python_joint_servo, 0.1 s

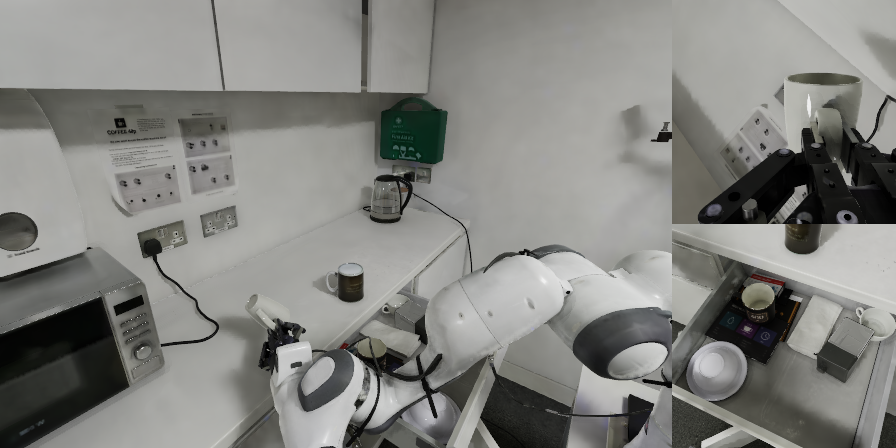R joints 48 55 -10 -73 -95 111 89, 762 370 101, 88 -48 -1, 35 66 -66, 17. Camera 225 763 612, 61 -71 -36, -76 -65 -2
arm.servo_j([0.835, 0.954, -0.178, -1.267, -1.665, 1.933, 1.548])
arm.gripper.move(0.017)

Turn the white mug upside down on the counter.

arm.servo_j([0.813, 0.883, -0.171, -1.375, -1.719, 2.035, 2.045])
arm.gripper.move(0.000)
